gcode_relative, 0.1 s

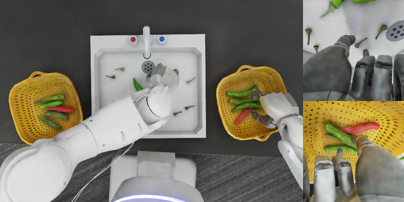R 411 -353 50, -3 5 -100, -99 12 4, 35, tips -48 -72 198, -45 -114 196, -24 -75 101, -4 -76 95, 16 -83 86. L 486 -44 31, 4 13 -99, 95 -31 0, 35, tips -47 71 200, -45 114 199, -21 73 101, -1 75 98, 17 80 87. Camera 435 -1 856, -2 1 -100, 1 -100 -1

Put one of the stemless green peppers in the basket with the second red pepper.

T1 G91 G1 X0.7 Y15.2 Z13.0 A1.8 B-0.2 C0.9 S37.5
T2 G91 G1 X-4.9 Y13.1 Z12.0 A-2.5 B0.5 C0.8 S37.7
